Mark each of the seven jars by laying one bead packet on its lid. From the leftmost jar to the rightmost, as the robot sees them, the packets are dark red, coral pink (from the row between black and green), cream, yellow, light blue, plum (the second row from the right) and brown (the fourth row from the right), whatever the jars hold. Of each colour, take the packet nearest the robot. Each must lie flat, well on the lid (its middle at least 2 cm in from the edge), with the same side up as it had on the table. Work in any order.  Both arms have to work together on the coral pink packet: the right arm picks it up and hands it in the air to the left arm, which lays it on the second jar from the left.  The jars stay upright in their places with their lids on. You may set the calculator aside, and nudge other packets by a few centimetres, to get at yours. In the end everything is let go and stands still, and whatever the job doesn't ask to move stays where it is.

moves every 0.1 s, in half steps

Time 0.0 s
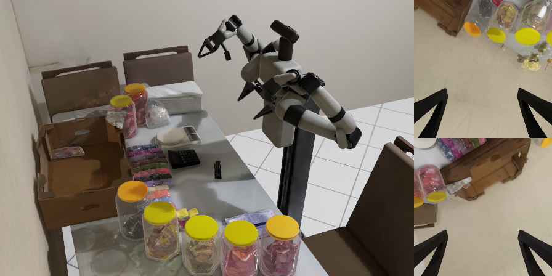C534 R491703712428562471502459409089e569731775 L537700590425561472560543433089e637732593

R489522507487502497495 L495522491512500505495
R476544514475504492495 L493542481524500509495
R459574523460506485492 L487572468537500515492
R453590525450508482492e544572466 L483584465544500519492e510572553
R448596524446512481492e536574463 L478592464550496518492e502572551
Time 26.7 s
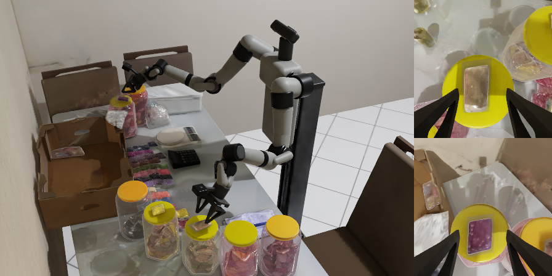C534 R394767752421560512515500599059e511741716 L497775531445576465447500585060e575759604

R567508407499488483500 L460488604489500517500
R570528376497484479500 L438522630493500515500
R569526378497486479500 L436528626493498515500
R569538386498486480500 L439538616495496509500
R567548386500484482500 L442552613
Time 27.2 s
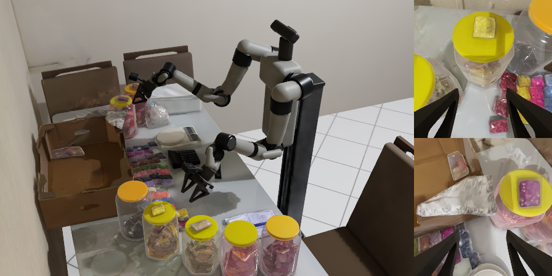C534 R411771724430572503503499600059e520753709 L481780562436567461447500585060e570768628

R567568392500486482500 L447568607505496494500
R565574398500488482500 L450580604507498488500
R564578402501488483500 L449578601507498488500
R562578401503486484500 L446576601506498490500
R564578402503488484500 L446576601506498490500
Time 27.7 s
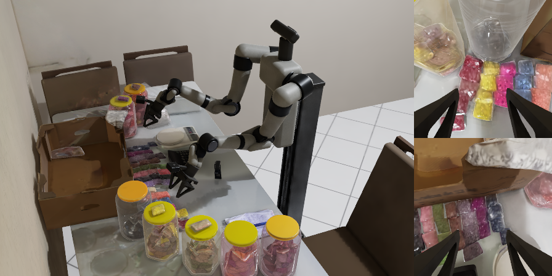C534 R426788698441580495490499600059e531761701 L466799589442574465447499585060e563766645

R564578402501488483500 L448576600506498490500
R565574401501488483500 L459572580505498491500
R564574402503486484500 L467568564504498493500
R561578405501486483500 L479568540500498494500
R558576413503488484500 L487570525
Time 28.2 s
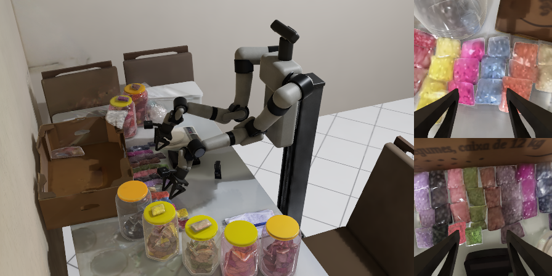C534 R441807674454588490479500598059e539764692 L457820607447579468447498585060e556761653

R542568428504490485500 L490550512
R533566439503490484500 L491536505
R521564463504494485500 L493512499
R515562473506494484500 L497498495
R502546486505496488500 L498492493
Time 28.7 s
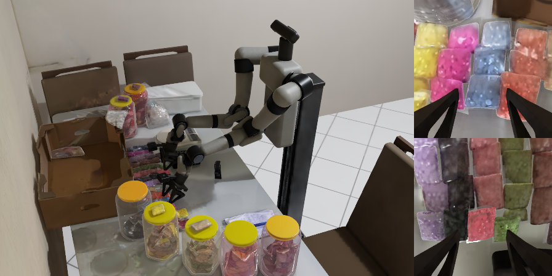C534 R450825662469595490472501596059e539762687 L456828609448579468447499585060e554760652

R495532491505496491500 L498492493
R492514494e484484484 L498492496
R491498495e495492488 L498492496
R495494491 L500496497
R496496492 L500496497
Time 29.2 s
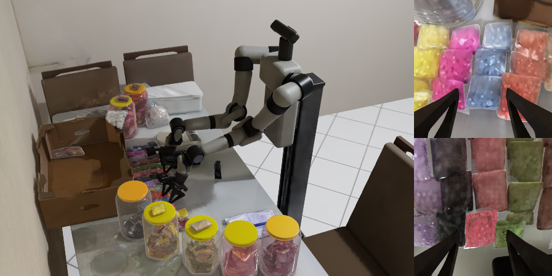C534 R450829663473596493472499596059e536759685 L456828608448579468447499584060e554760652

R498498493 L498496499
R498498493 L500496497
R498498493
R500498494
R498498496
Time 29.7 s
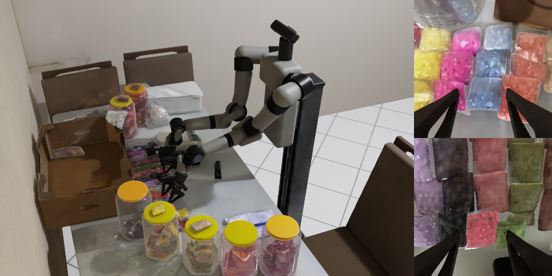C534 R449829662472596492471499596059e536759685 L456827608448579467446500584060e554760651

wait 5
R498504499500506500500 L499508504501518498500
R494510498500512500500 L498514509501536498500
R497522500500510500500 L503526500501526498500
R502528501 L509536492498506499500
R503522505503500500517 L500522500500502500517
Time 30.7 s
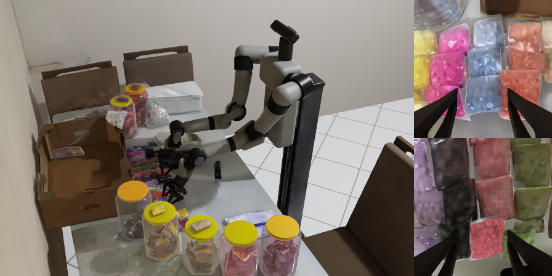C534 R448832660470595491476501597062e535757682 L455830609443578475460500591063e556762647

R504512508504500498517 L500510503501502498517
R507510511504502498523 L504508501501500498522
R505508512504502498515 L504510501501500498515
R505508512504502498508 L504510501501500498508
R505508512 L506510502
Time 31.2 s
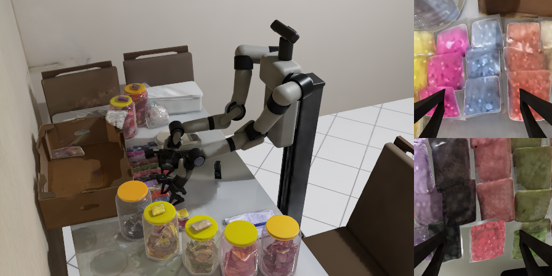C534 R447832660470595492475500597088e534757682 L455830609443578475460500592088e556762647

R505508509 L504506501
R504506508
R503488505 L502486501
R503470503 L500470500
R503476500498500499469 L500474500500500500472
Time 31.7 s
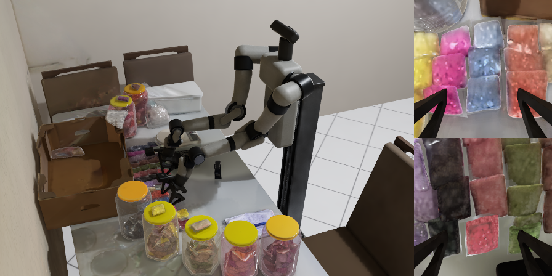C534 R448829662471595494477500597082e535757682 L455827609444579475459500591082e556762647

R499486492499498502469e499506510 L499486502502502501472
R502496494498498499483 L503498503500502500484
hold
R499496502
R500496497 L497496500
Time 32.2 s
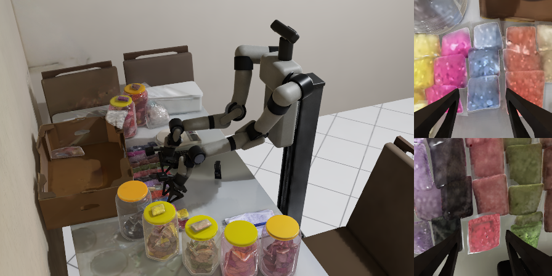C534 R449829661472596493477501597057e535758683 L456827609443579476460500592059e557763648

R500496497 L497496500
R500496497
hold
hold
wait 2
R499506502500500500495 L500506500500500500495
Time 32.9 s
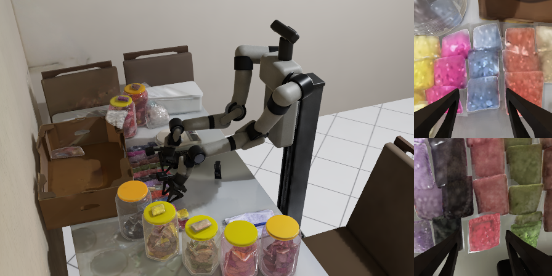C534 R449829661472596493477500597056e535758683 L455827609443579475460500592058e557763648

R499510504500500500495 L502514501500500500495
R499512504499500502495 L502518501500500500495
R496512502 L503522500
R498520499 L500518500
R500526497 L497514500
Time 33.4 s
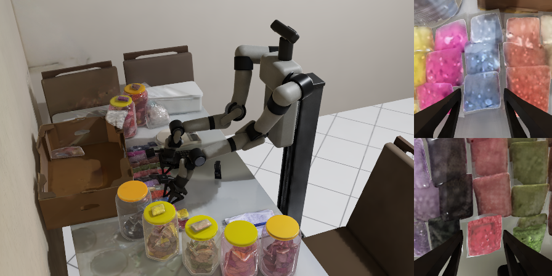C534 R449832661471596493475500597050e535758684 L456831610443579476461500592054e557763647

R500520503 L497508500
R496506499 L498508499
R493500499499502502495 L500506500502498501495
R496500499499502502495 L500504500502498501495
R496500502499502502492 L499500502500500500492
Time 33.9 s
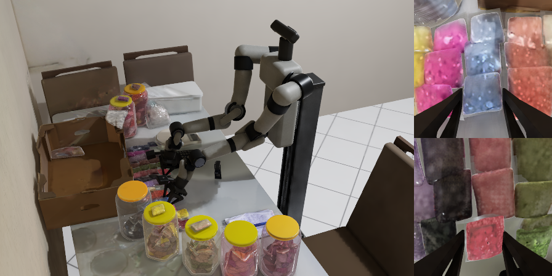C534 R449834661472596493475500597044e534758684 L456832609443578476460500592048e556762647

R497502503500502500492 L497500500500500500492
R496502502500502500492 L499502502501500498492
R497502503500502500494 L500502503501500498494
R502502501500500500495 L502502501500498500495
R501500498500500500495 L502502501500498500495
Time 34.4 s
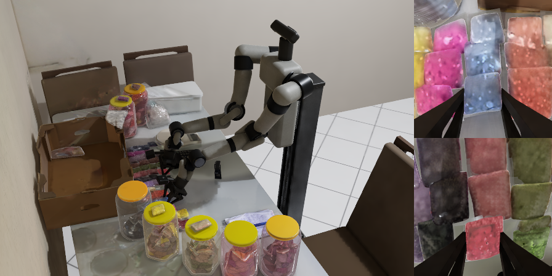C534 R448834662471596493476500597038e534757684 L456832609443578475460500592043e556762647

R500498497500500500506 L500500500500500500506
hold
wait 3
R500472500 L500470500
R501446498 L500438500
R502426478493490502500 L494398495499500504500
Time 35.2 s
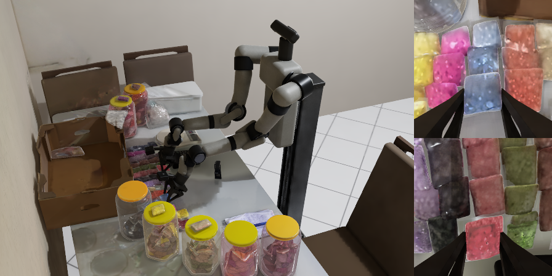C534 R448826661471595492476501597038e535758684 L456824610444579475460500592043e557763648

R508422462486482504500 L494382492498500506500
R515430445479472503500 L495370488498500506500
R520440433472464502500 L496366486498502506500
R517438423469460503500 L489366473495502506500
R513432425471460507500 L475358461494502510500
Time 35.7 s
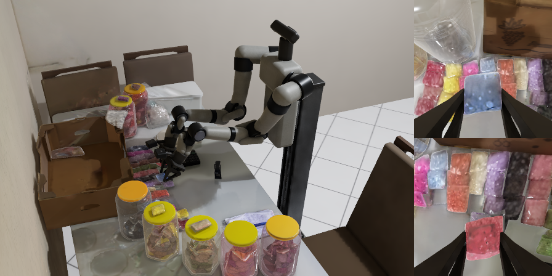C534 R452808643474588462450521584038e534761693 L454792606440576475460499592043e556761646

R507424420470460508500 L461364444494502510500
R510426420470460508500 L450376429494502510500
R507432430472462508500 L439412407495500506500
R508436431474464507500 L430444400496502505500
R506446440478470508500 L429468401498502506500
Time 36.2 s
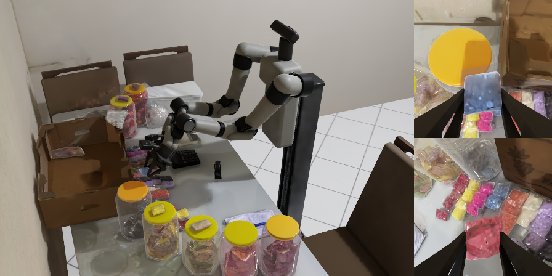C534 R454790623486573433425536555038e527758699 L440772584436572473460499592043e542748633

R508458450482476506500 L435478409496502505500
R510470464487482503500 L447498435496504505500
R506476471490484502500 L459510450496502505500
R504486483493490502500 L478522474
R504496495 L495528488
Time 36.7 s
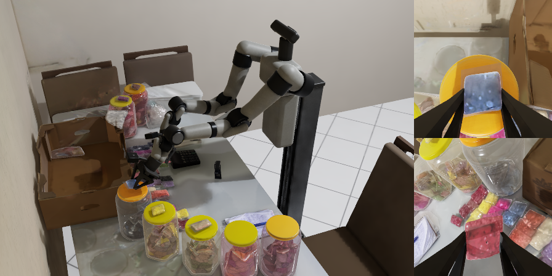C534 R455783615492566425418539542038e524755700 L430776572434570473462499593043e535733625

R506502500 L499514492
R504502498 L502506494
R504502498e494496508 L502498491
R504500498 L502498491
R497502503 L502498491
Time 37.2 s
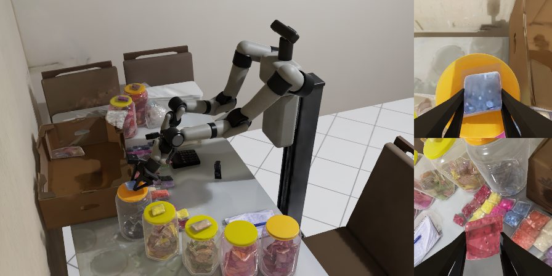C534 R456783615494565424418540541038e524755701 L430777573433570473462499593043e535733624

R496500502 L502498491
L501498493
L501498496
hold
hold
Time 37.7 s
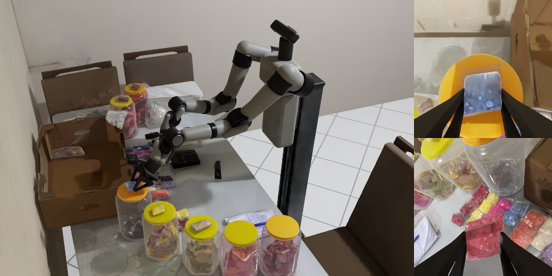C534 R456783615493565425418539541038e524755701 L430777572434570473462500592043e535733624

hold
hold
hold
hold
L500498500500500500525
L500498500500500500525
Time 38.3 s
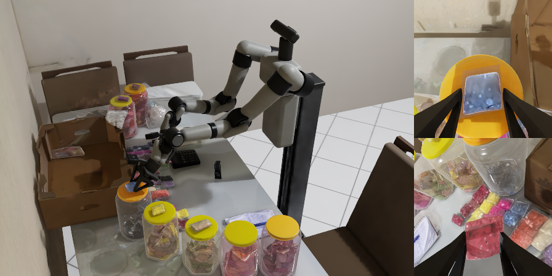C534 R456783615493565425418539541038e524755701 L430777571433569473462500592058e535733624

L500496500500500500516
L500496500
L518480510500502500500
L536462520499504502500
L555476543491518511500
